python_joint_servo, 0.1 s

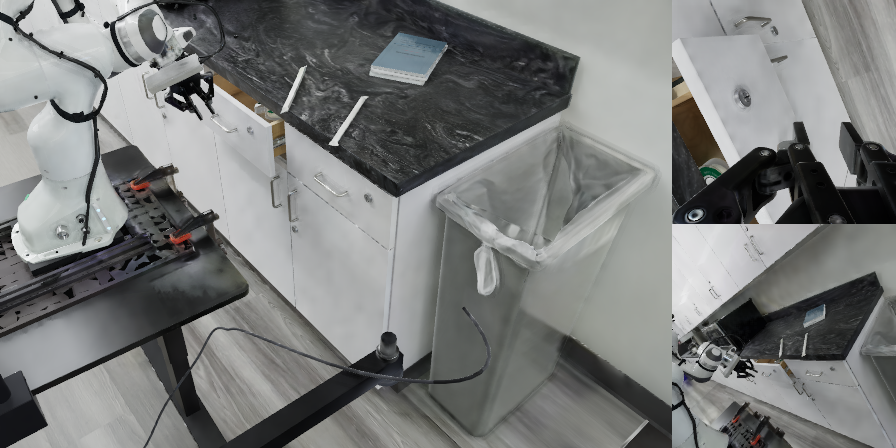R joints 91 28 -46 -152 -9 179 -10, 380 254 -24, 36 -13 -92, -85 36 -38, 29. Camera -127 -1060 762, 43 63 -65, 82 -57 0
arm.servo_j([1.589, 0.490, -0.805, -2.659, -0.161, 3.125, -0.166])
arm.gripper.move(0.029)

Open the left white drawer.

arm.servo_j([1.666, 0.799, -0.780, -2.440, -0.216, 3.167, -0.198])
arm.gripper.move(0.030)
